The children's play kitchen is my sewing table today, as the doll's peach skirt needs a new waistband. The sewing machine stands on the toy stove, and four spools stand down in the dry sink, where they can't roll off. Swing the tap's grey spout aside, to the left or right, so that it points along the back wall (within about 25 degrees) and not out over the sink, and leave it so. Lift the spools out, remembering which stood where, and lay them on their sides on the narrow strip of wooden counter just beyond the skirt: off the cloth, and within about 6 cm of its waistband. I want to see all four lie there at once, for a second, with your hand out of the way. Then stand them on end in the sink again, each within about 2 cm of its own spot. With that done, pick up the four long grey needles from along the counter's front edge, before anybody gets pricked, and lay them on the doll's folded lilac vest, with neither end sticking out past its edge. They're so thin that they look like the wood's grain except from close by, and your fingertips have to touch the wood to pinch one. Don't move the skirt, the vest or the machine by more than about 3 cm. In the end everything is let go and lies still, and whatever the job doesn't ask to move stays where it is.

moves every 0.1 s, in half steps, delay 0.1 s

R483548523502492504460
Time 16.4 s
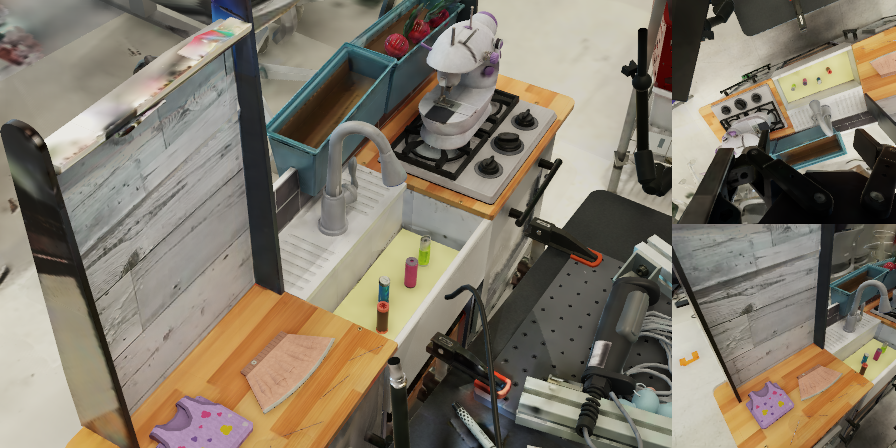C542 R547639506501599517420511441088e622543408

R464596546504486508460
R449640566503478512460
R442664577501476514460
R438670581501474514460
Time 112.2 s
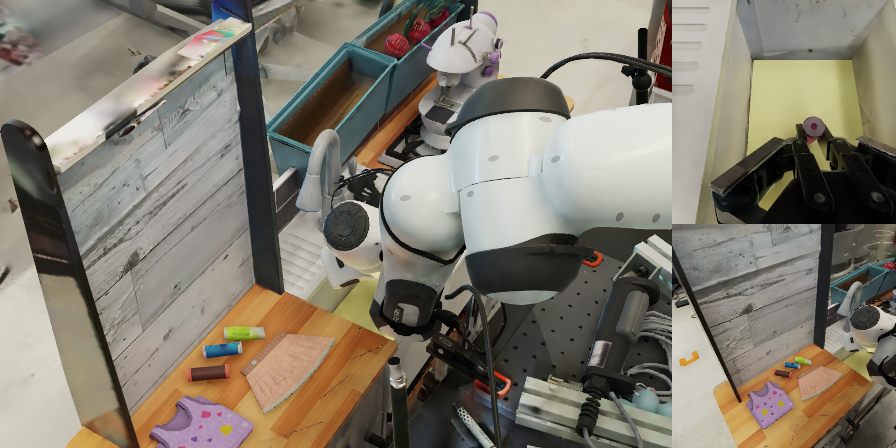C542 R528781526530579554587501450021e543646421

R512504501498506496490
R512504499498506496490
R510502499498506498490
R506502498
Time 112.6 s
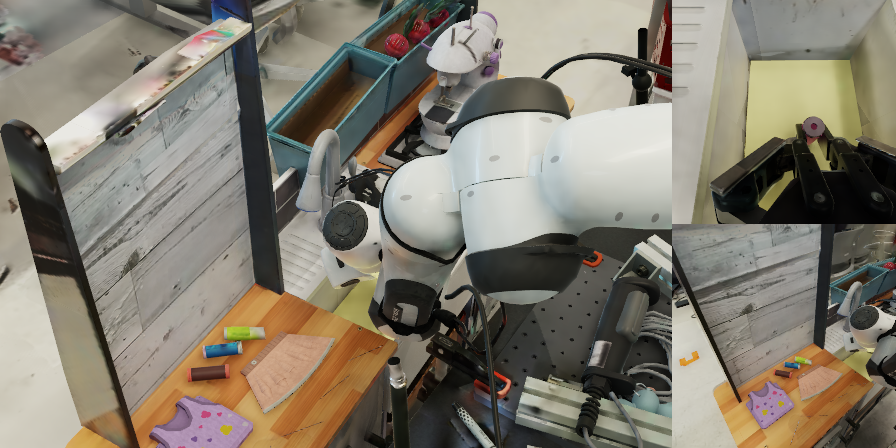C542 R529781526531579553586500449021e543646422

hold
hold
hold
hold
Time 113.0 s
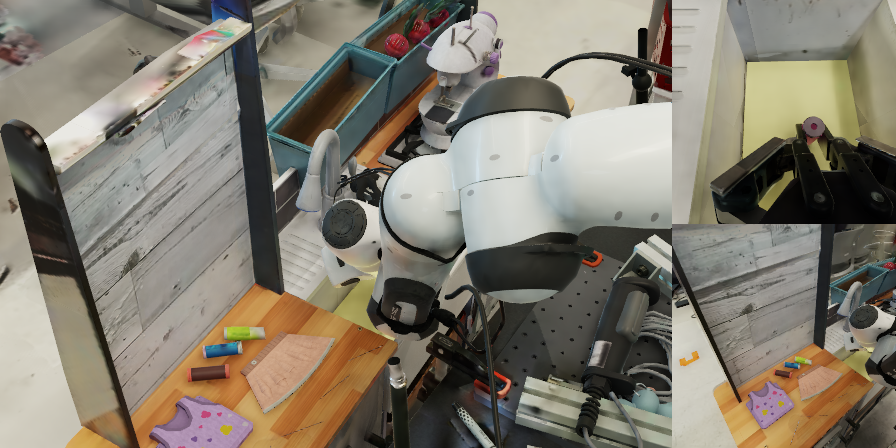C542 R529781526532579552585500448021e543646422

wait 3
R500498500500500500524
R500498500500500500524
R500498500500500500524
R500498500500500500516
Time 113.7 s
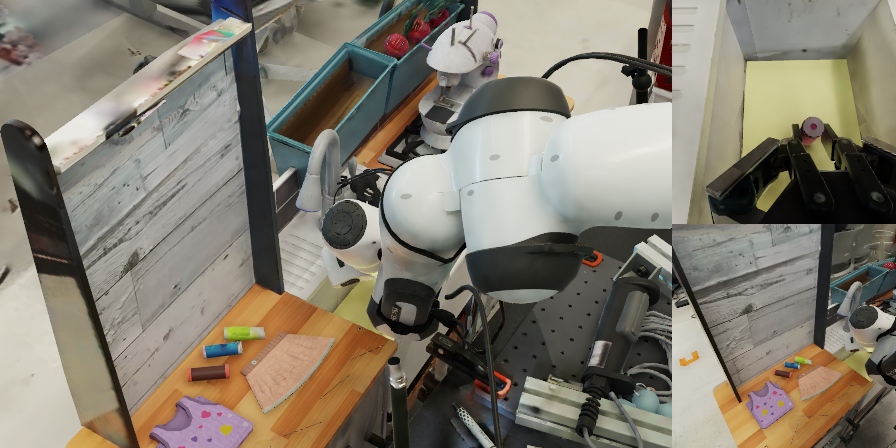C542 R529781526532579552585500448033e543646422

R500500500500500500507
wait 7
R500482500
R500464500
R500444500
R504426498
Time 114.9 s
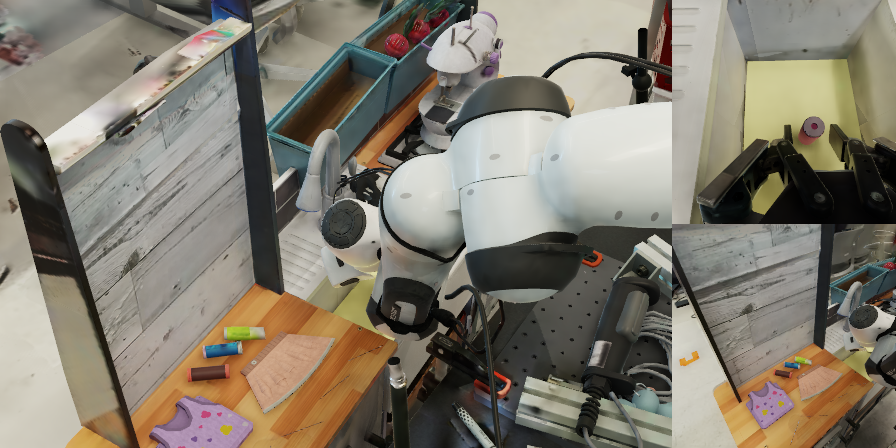C542 R529781526532579552585500448045e543645422

R521396489
R535372478
R542350456498496496500
R543338438494496496500
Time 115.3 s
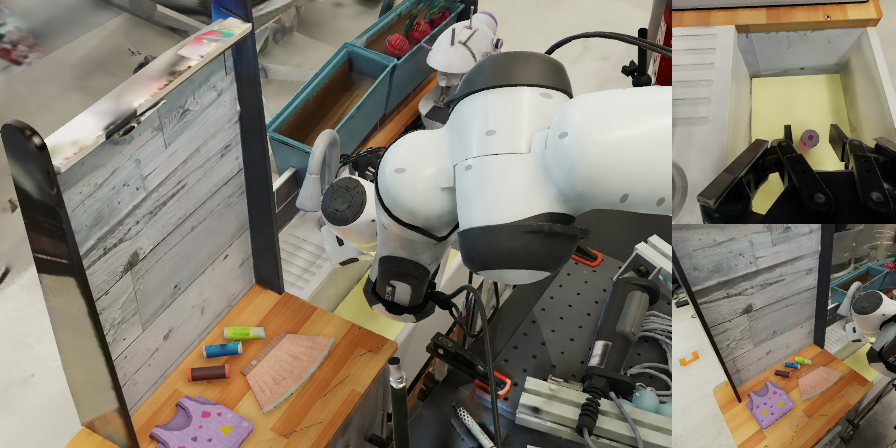C542 R530770527533579552584501446045e541636420

R530332413490498496500
R519328395486500497500
R510328380482500497500
R510328370480502495500
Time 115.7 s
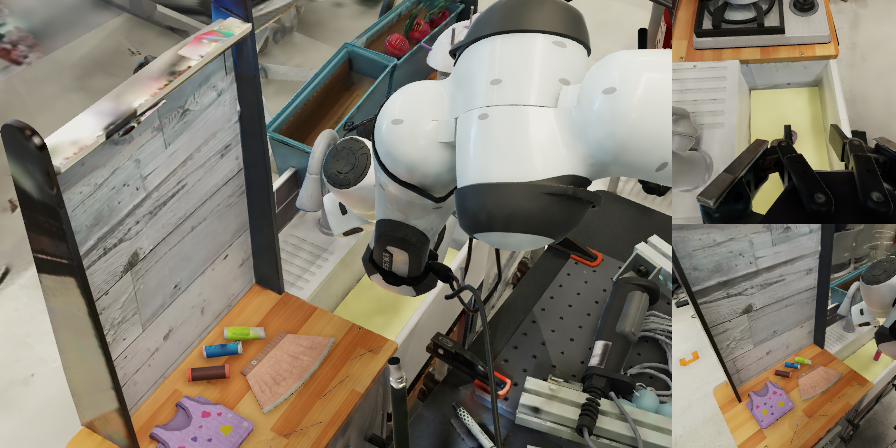C542 R530749519533579551583500445045e540617411

R507332364476506501500e558314413
R505336362474510505500e574318422
R497352358465520520500
R491366353460526532500
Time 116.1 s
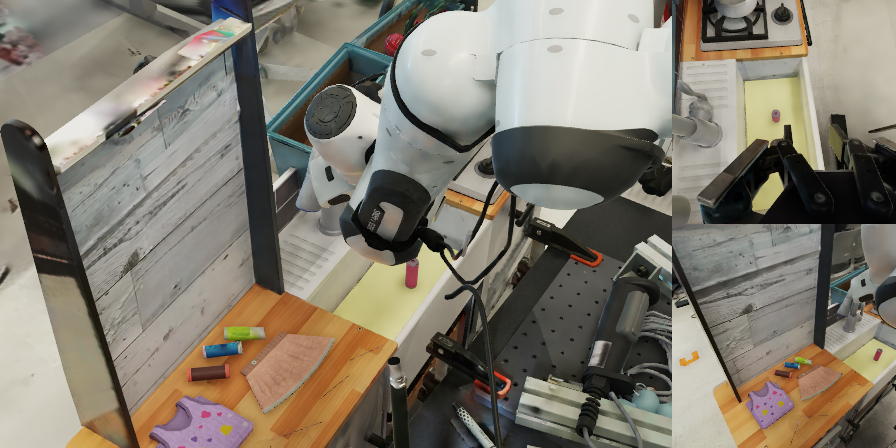C542 R527726504534584543580498441045e546594400

R487394359454534548500
R485414367451540558500
R484438379451544566500
R482456389453544568500
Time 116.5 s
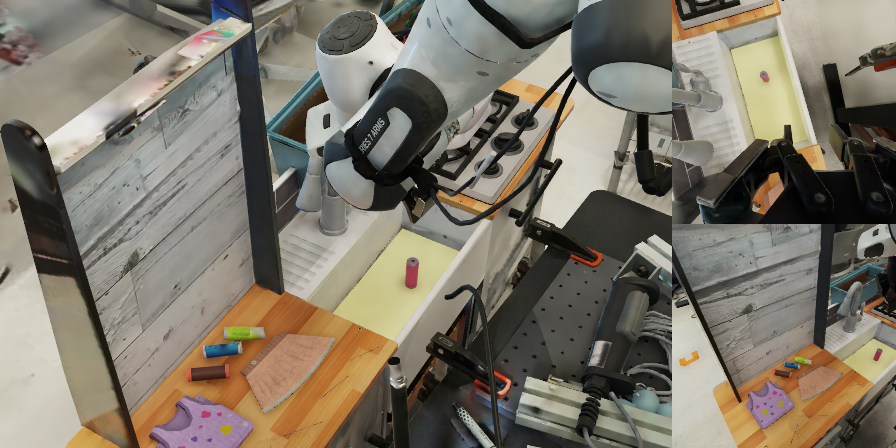C542 R521712486520596522567503426045e558573400

R475472403456542572500e608404591
R470478418462542572500
R469486434469540569500
R482488457482528549500
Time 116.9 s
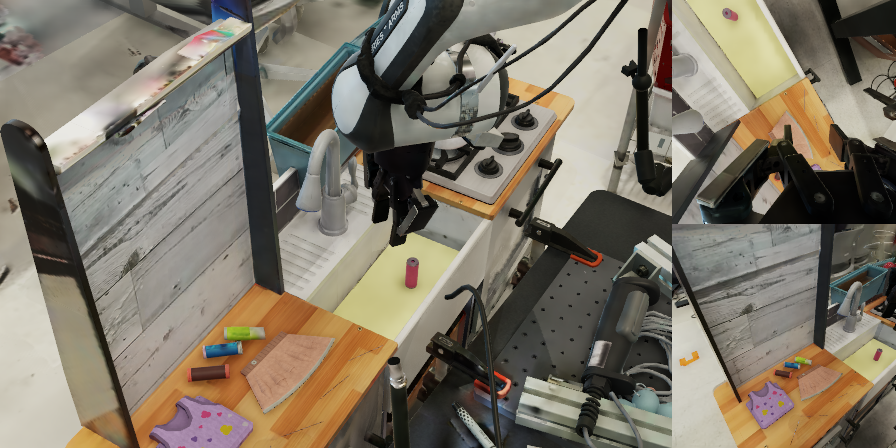C542 R514709472486599497544503410045e570561412

R484494467484526543500
R491494478492518532500
R475510477490520538500
R477510485493514530500
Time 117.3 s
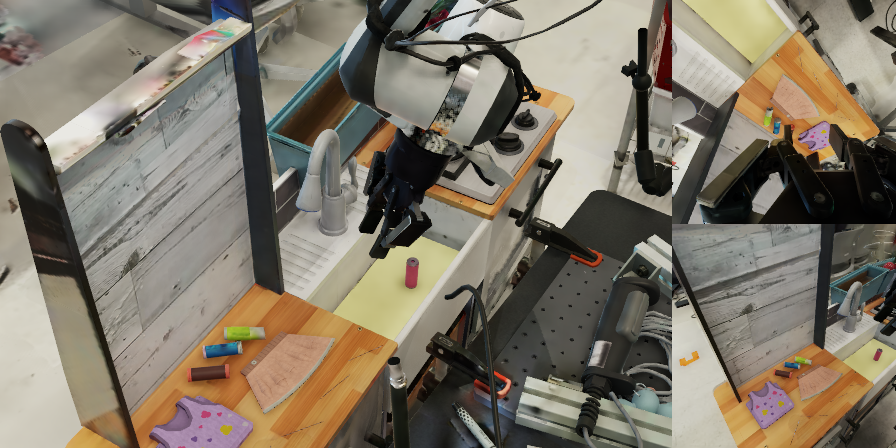C542 R509709466461592490527501404045e573559419

R455524484488520541500
R424552504490522546500
R397582521492524550500
R386612544498516540500
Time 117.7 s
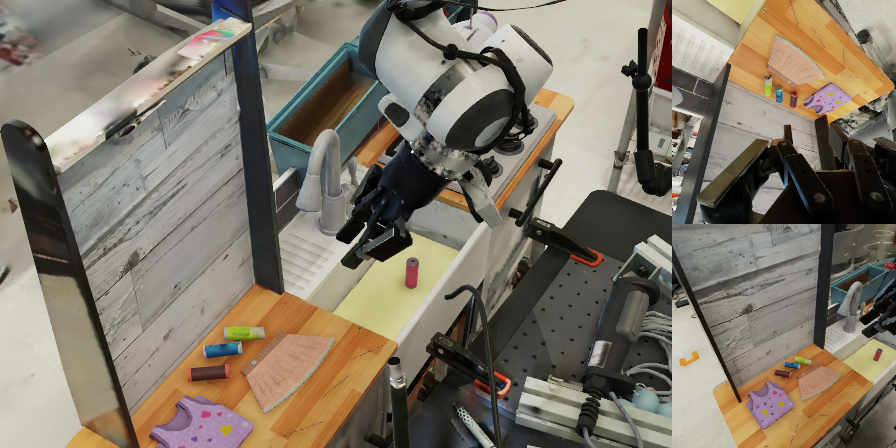C542 R498710463438578489514497401045e571562422

R383634556502510530500
R395650553507506520500
R406656545507504514500e388670506
R434656529508500506500e404662491
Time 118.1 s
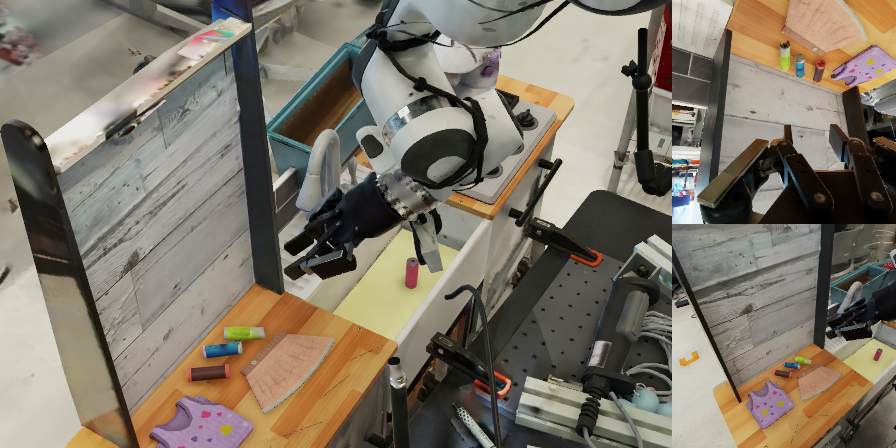C542 R480722470423563494505496400045e557578427

R457652518508498500500
R481614511510496497500
R496574508510496495500
R506540508510496495500
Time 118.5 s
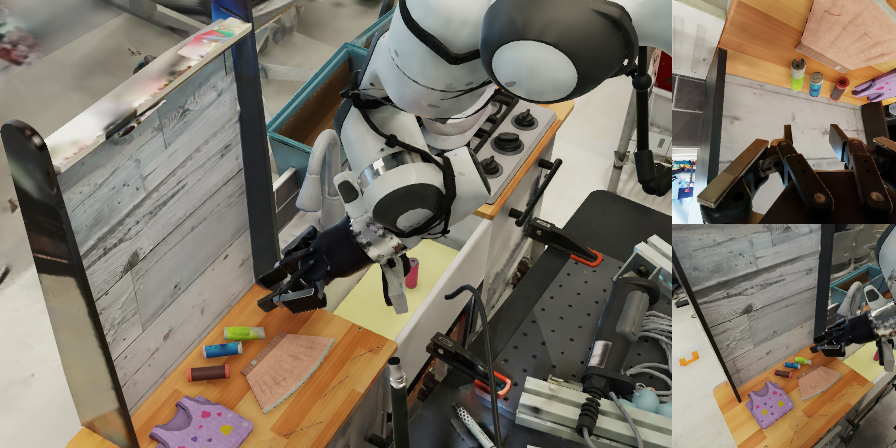C542 R472740472420559495504496400045e547596428

R512518509508496494500
R516512507508496494500
R520514503508496492500
R520516499506496492500
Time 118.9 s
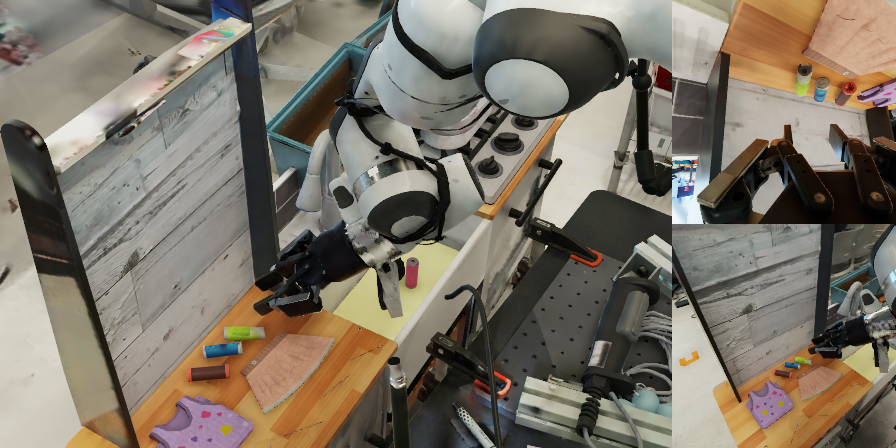C542 R470742473420559495504498400045e546599427

R516516495504496494500
R514512495502498494500
R510506499
R508500500
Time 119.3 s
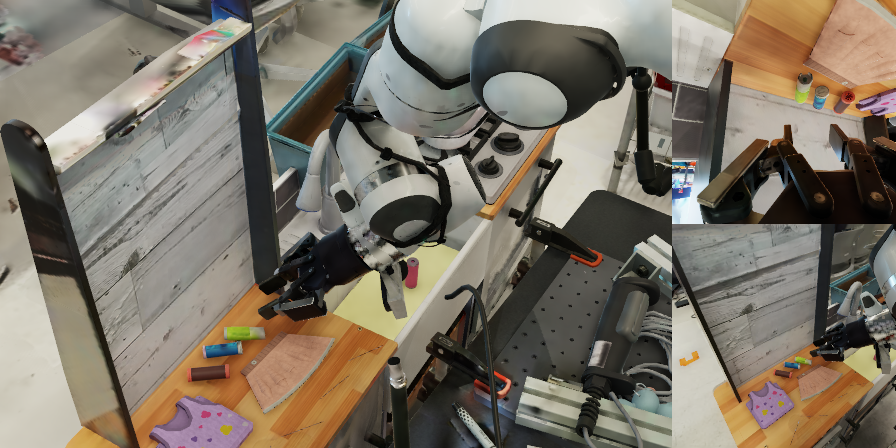C542 R472744473421561495506500400045e545600426

R504496502
R502496500
R502494498
R500494498
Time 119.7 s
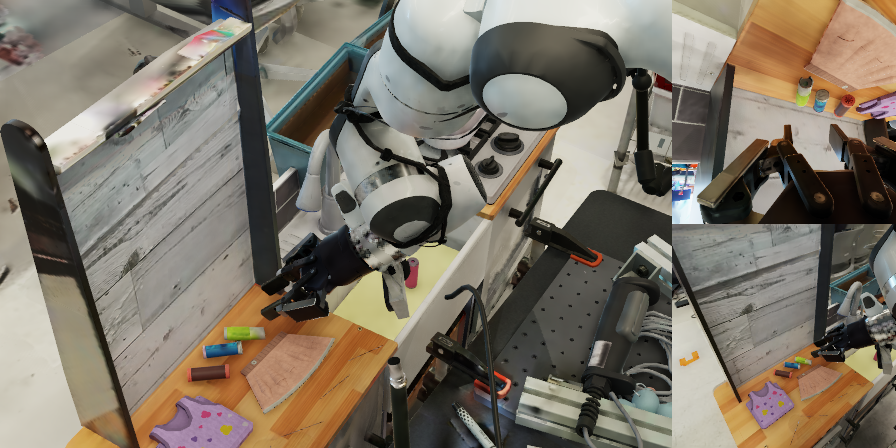C542 R473744473422562496506500400045e545600426

R500494498
R500494498
R500494498
R500494498
R500496498
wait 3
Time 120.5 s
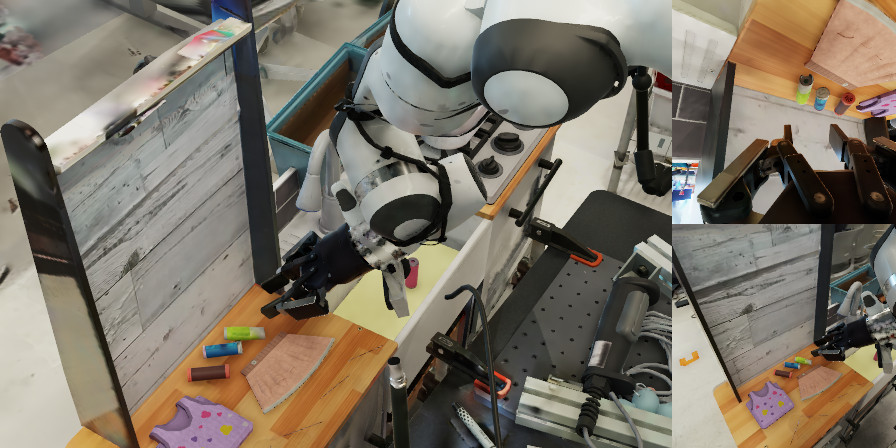C542 R473744473421562496505500400045e545599426

hold
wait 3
R490524498500500500494
R480546497500498500494
R472566499500498500495
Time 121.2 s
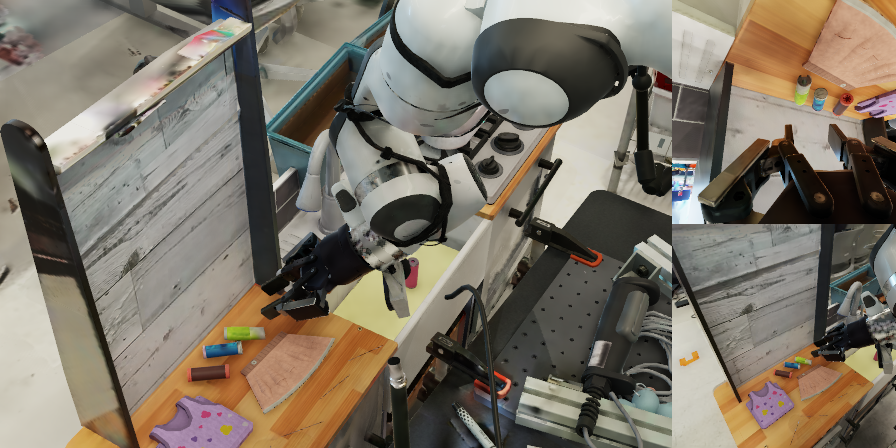C542 R473744472422562495506500400041e545600426

R466584504e473598485
R465586510e473602481
R465582512
R465570512
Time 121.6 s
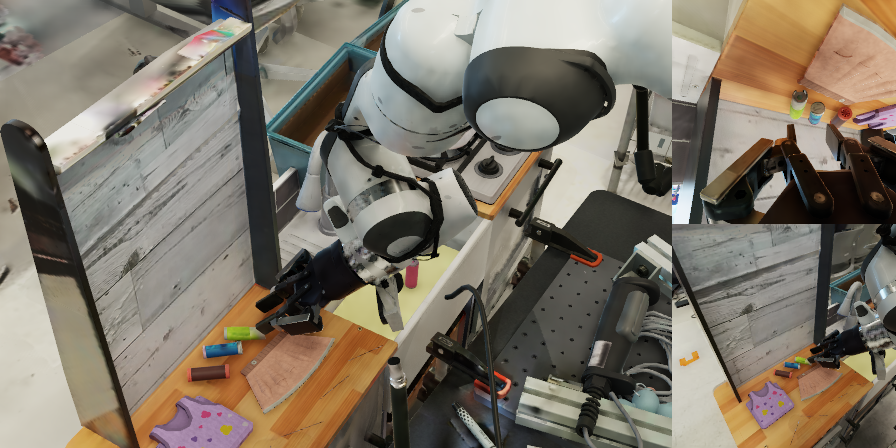C542 R470751470422563493508500400038e543606426

R465558514
R471542517
R477530517e489552477
R481522517e491542478
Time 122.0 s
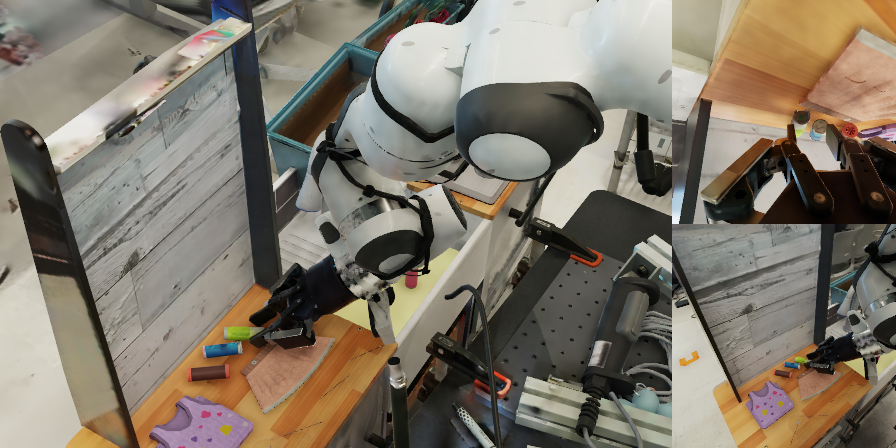C542 R468757470422563493509500400038e542613425

R485518513
R485516511
R485516511
R490516507
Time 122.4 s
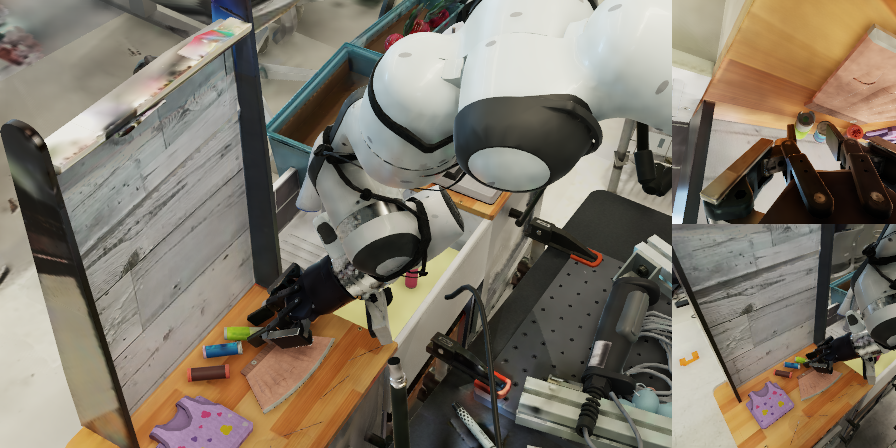C542 R467758471422563494508500400038e541615423

R492514504
R496508502
hold
hold
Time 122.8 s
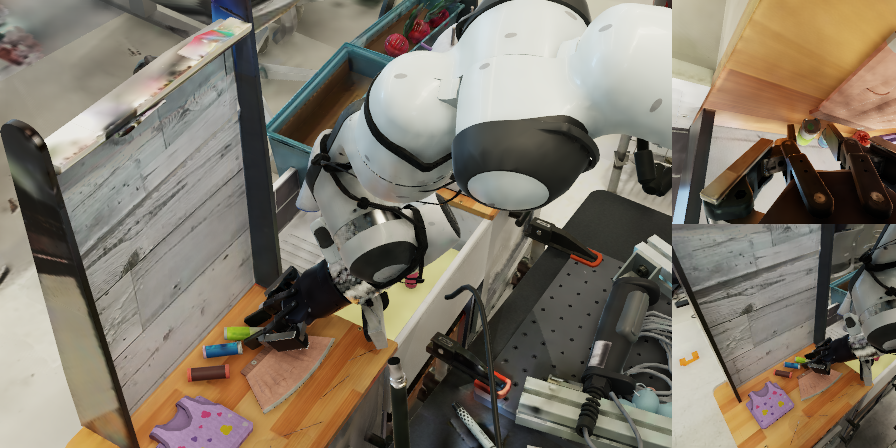C542 R466760472422562495507500400038e540618422

hold
hold
hold
R502498500500500500462
R502498500500500500461
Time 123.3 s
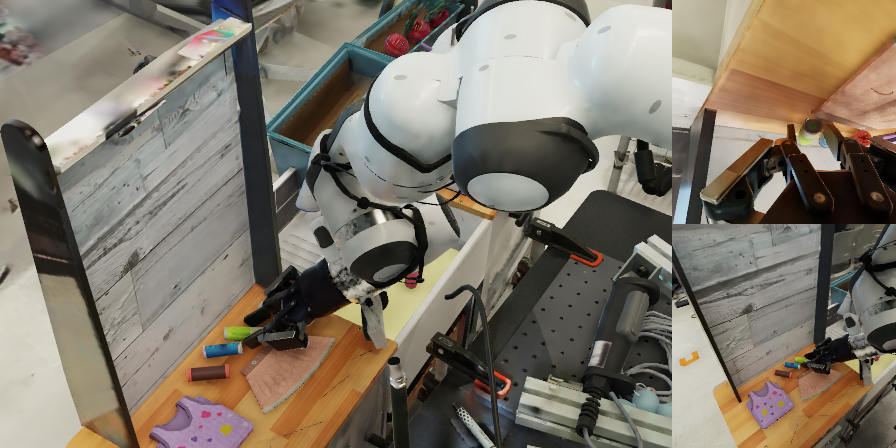C542 R466760472422562495507500400037e540618422

R502500500500500500465
R504500500500500500474
R504500500500500500482
R504500500500500500482
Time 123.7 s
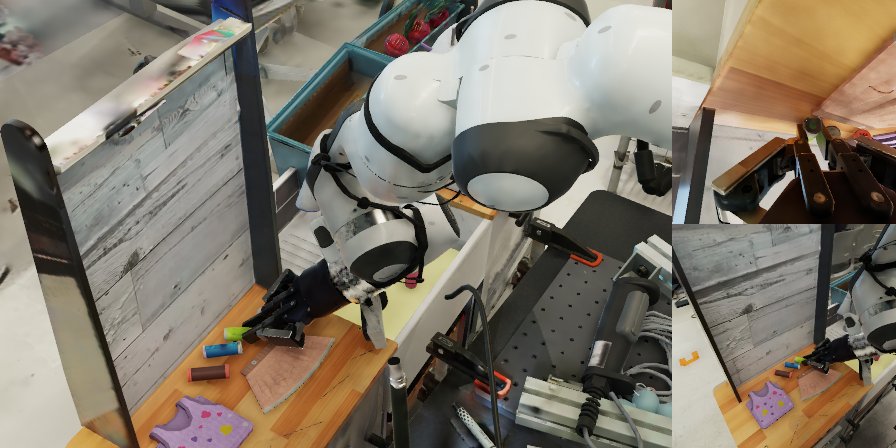C542 R465760472421562494507500400018e540618422

R504500500500500500482
R504500500
R504500500
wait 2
R508470498
R514442499
R540404498
R560368497500496498490
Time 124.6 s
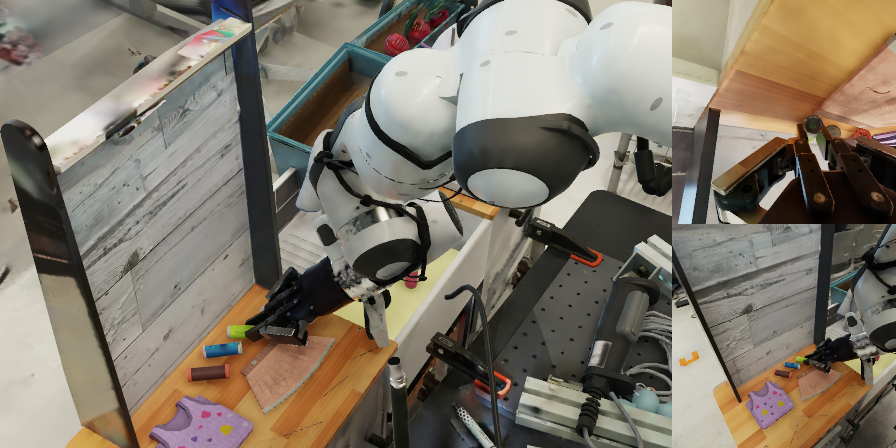C542 R467759473422562495506500400018e541615422

R579340482500494494490e536336460
R590322466501492488490e551316446
R595312449499490484490
R597310435495490482490
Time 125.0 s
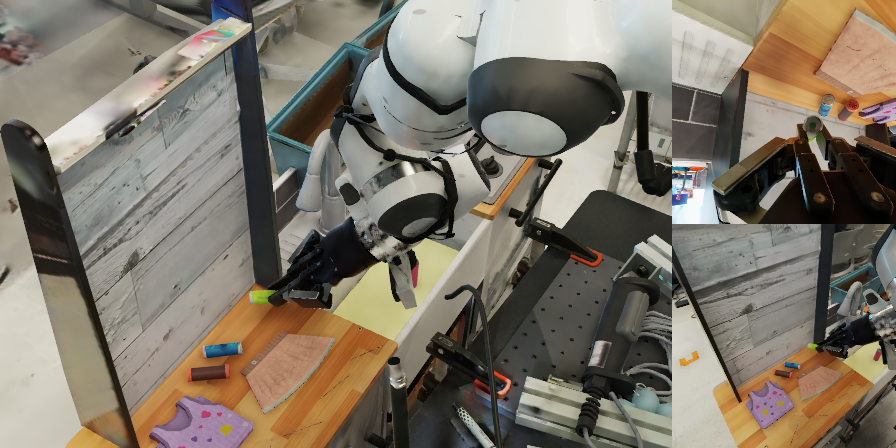C542 R477741475424565495508502400018e545599420

R601312435495492480490
R603314439495494478490
R607316447499490472490
R608316453502488468490
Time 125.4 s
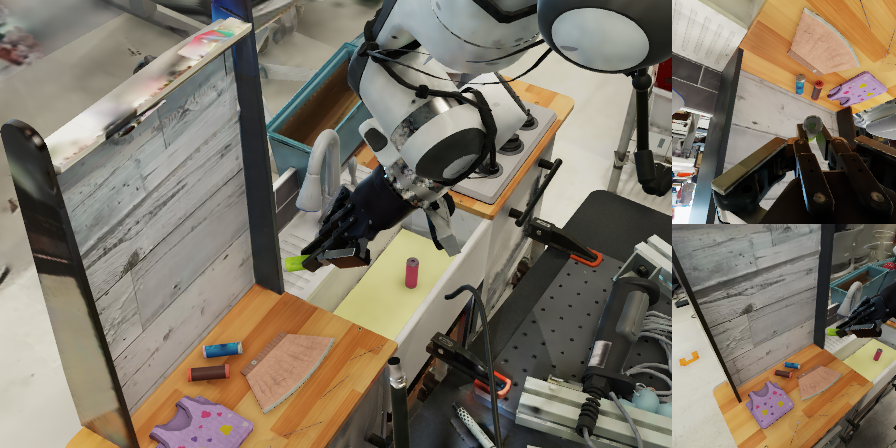C542 R490718470433573492513501401018e557575414

R604334467508480462490
R577368476507482470490
R567392485509482472490
R556416493511484475490
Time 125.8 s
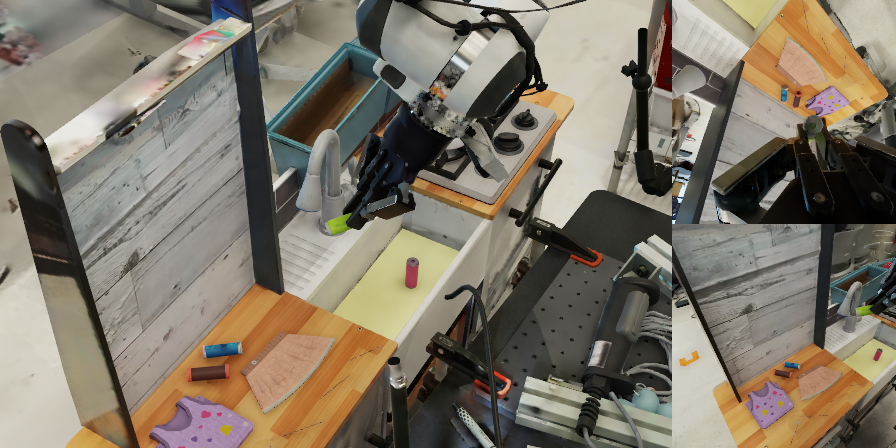C542 R504698468449585489524501403018e578555413

R552434505516480469490
R540446510515480473490
R533450516517478471490
R529458519517480473490
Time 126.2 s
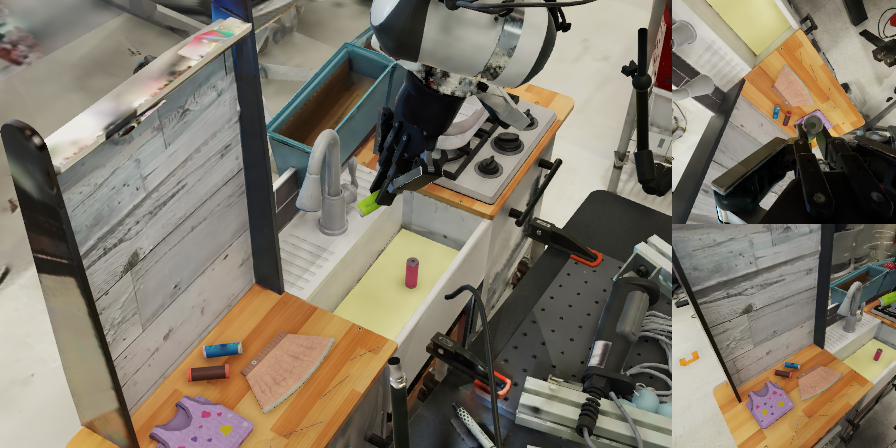C542 R513690469466594490536503407018e590549415

R532462534524472463490
R536466542530464455490
R539478556535458446490
R535486570537456442490
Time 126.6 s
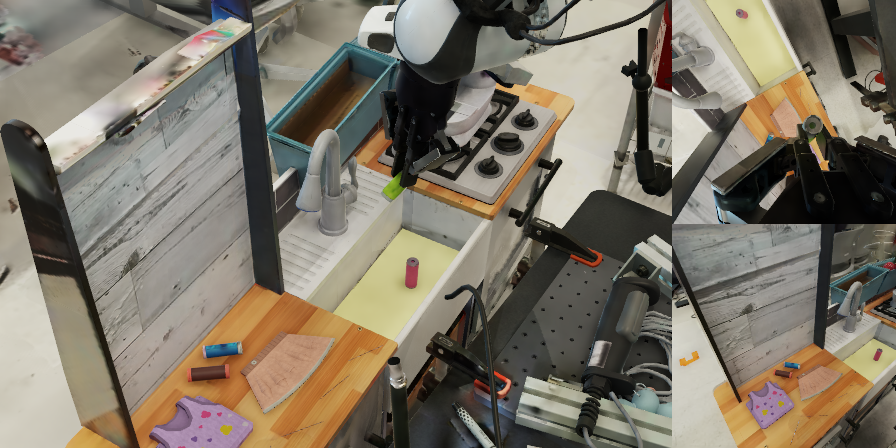C542 R520687475488599498553505415018e594548416

R533504592541454440490
R535522610547452436490
R534550626549454438490
R533572634549454440490
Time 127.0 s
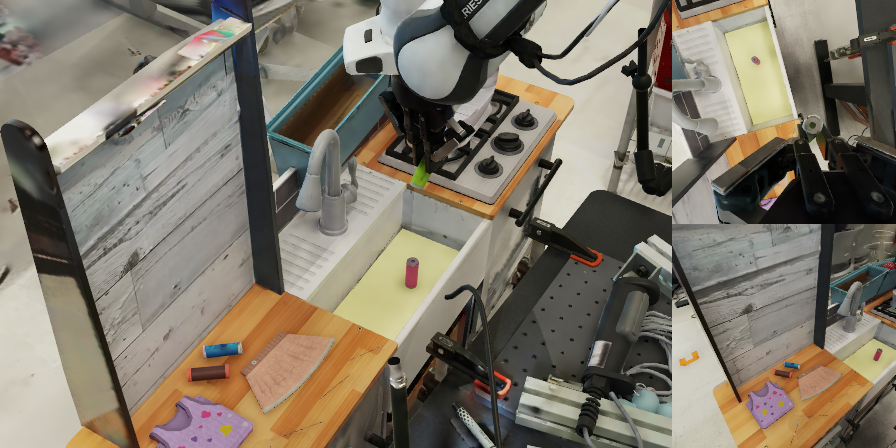C542 R528689484514598515572500431018e585552412

R525590631542462452490
R517604631538466462490
R510612623531474476490
R502614614525480485490
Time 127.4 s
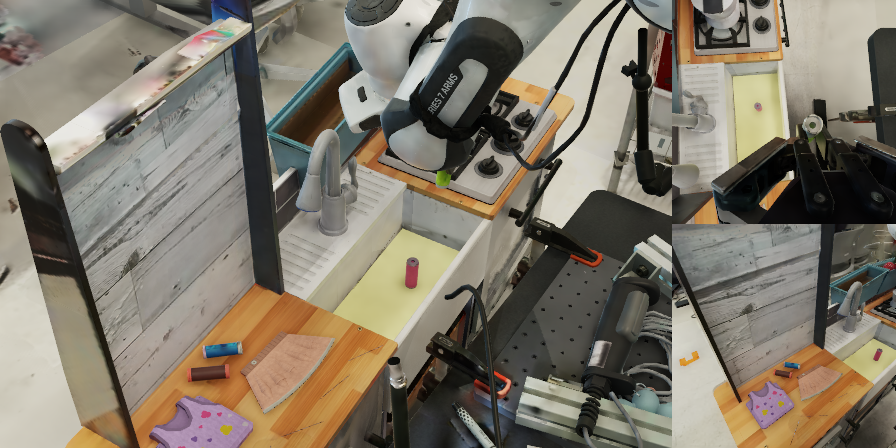C542 R536702499531588535582493443018e564566405

R493616606518484493490
R487616597514488499490
R483616593512490503490
R481618591512490503490
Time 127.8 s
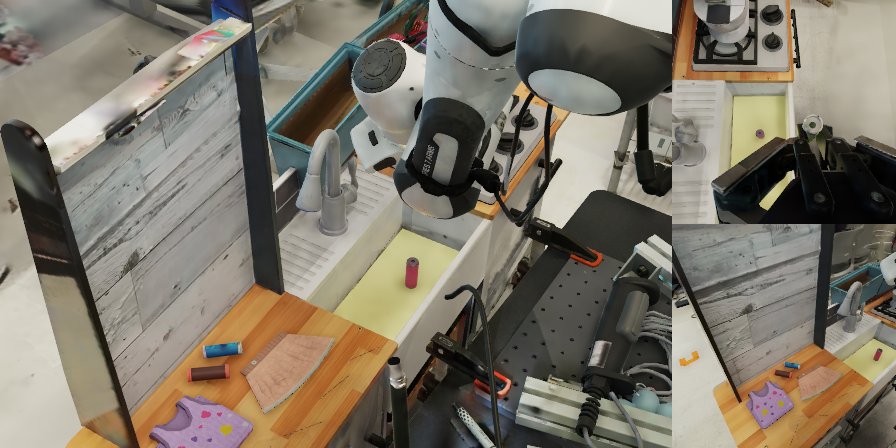C542 R541720513534583544585493448018e550584410

R482620589512490505490
R480622589514490505490
R478624587512490505490
R476624587512490505490
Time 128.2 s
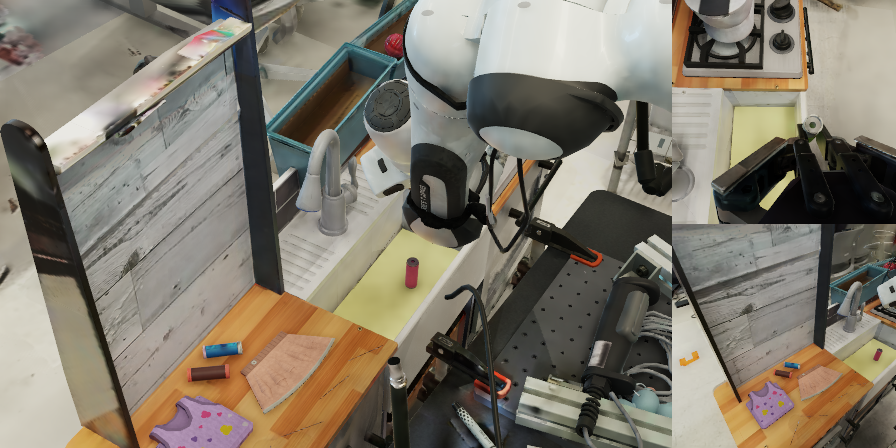C542 R544737524533581548586495449018e543602418

R464622580510492506490
R454618574510492506490
R439612563508492506490
R427606552508494506490
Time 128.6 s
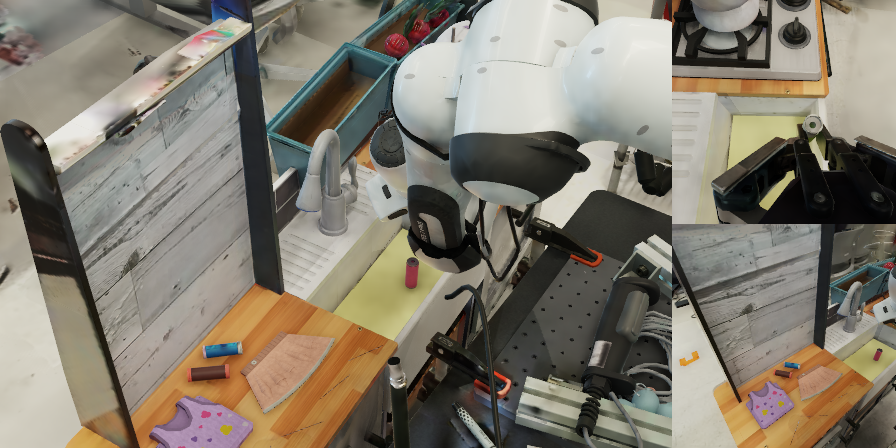C542 R546754533533579551587496451018e541620425

R428600540506496508490
R434596529504498506490
R447586519504500506490
R455576514502502506490
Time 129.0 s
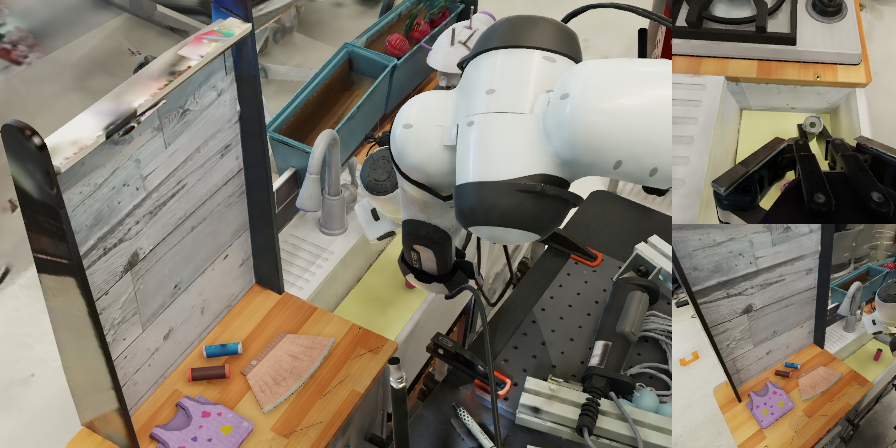C542 R541768538531579554588497454018e542635429

R461562512502502506490
R464550508502502506490
R466542508502502506490
R466538506502502506490e515530519
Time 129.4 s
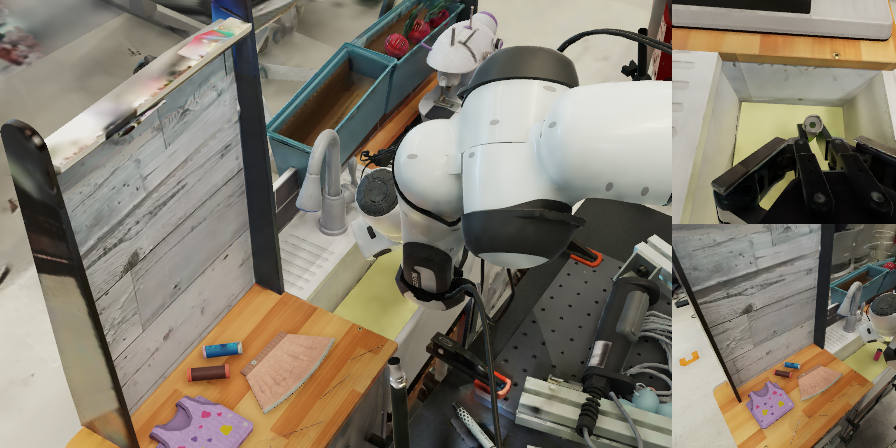C542 R540777539531578554589497454018e544643431

R468526504502502506490e511520517
R468516504502502506490
R472510503502502506490
R474506501
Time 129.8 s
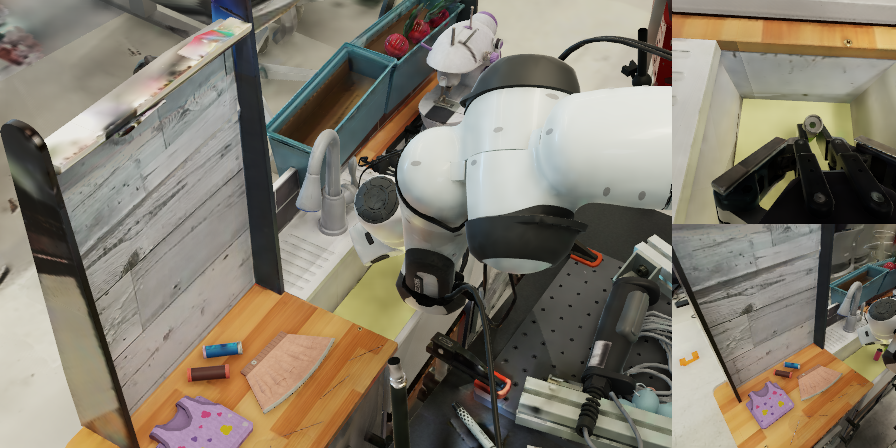C542 R539780539530579554589498454018e546646432

R474506501
R474506501
R478504501
R484502501
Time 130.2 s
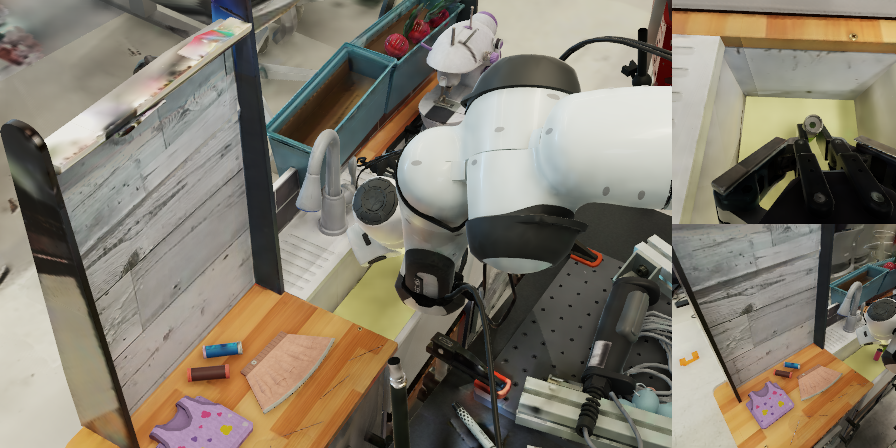C542 R537781539529579554588499453018e546647432

R492500502
hold
hold
hold
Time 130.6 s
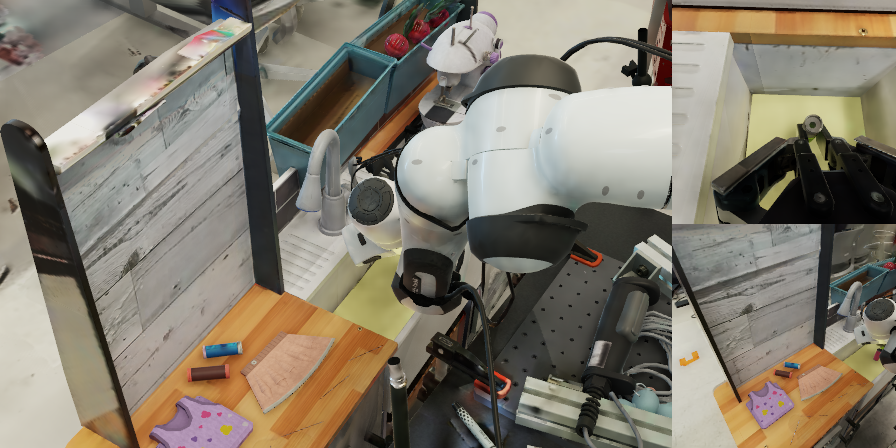C542 R535781539529579554588500453018e546647433

hold
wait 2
R500498500500500498527
R500498500500500498527
R500498500500500500527
